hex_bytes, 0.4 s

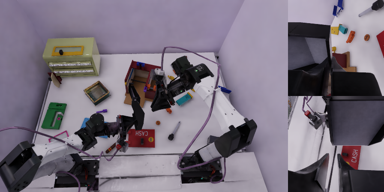R 46 659 339, -88 36 -32, -19 34 92, 17. L -31 789 332, 98 14 16, -7 93 -37, 4. Camera 958, 1 86 51, 100 -1 0

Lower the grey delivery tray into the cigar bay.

7FB801806800800800CEB800800800800800800FFF
